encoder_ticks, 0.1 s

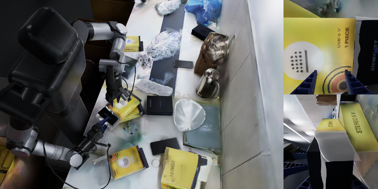R joints 18 -13 14 -79 -121 67 -135, 186 -8 84, 49 87 0, 0 -1 -100, 50. L joints -41 54 -55 -138 55 85 34, 206 86 129, 5 -26 -97, -47 -86 20, 45. Camera 491 -474 1159, -11 54 -84, 98 21 0
2255,1896,2204,1146,675,2811,510,50,1587,2659,1421,477,2669,3012,2435,45

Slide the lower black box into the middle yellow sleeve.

2243,1890,2225,1147,661,2789,506,7,1587,2659,1421,477,2669,3012,2435,45
